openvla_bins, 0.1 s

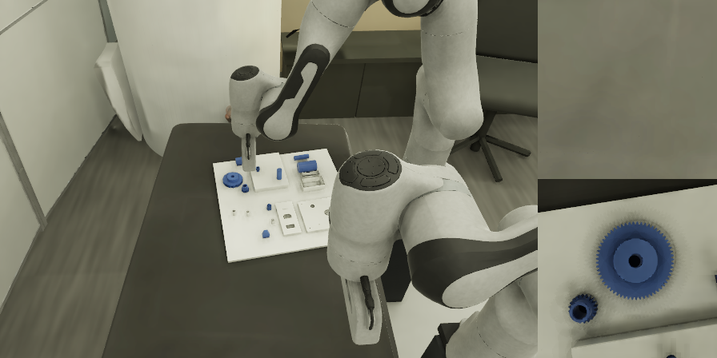R -56 -62 1212, 1 70 72, -4 -72 70, 49. L 135 193 679, 6 72 69, -3 -69 73, 77. Camera 919, 0 -71 -71

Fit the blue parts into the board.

127 129 130 128 128 128 161 128 128 128 128 128 128 253
